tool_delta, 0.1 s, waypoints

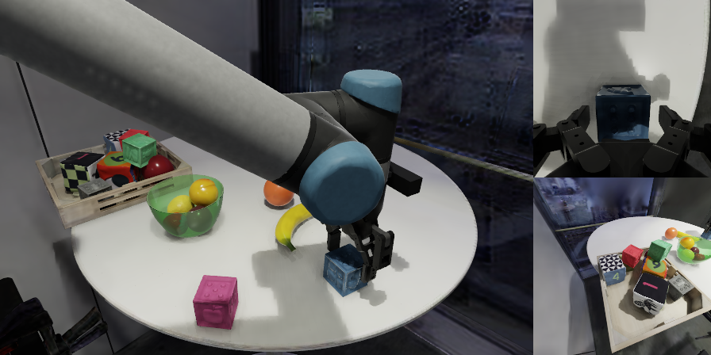R 132 412 461, 0 100 0, 48 0 -88, 77. Camera 461, -1 48 88, 100 1 0

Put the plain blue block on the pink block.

R499499508500500499460
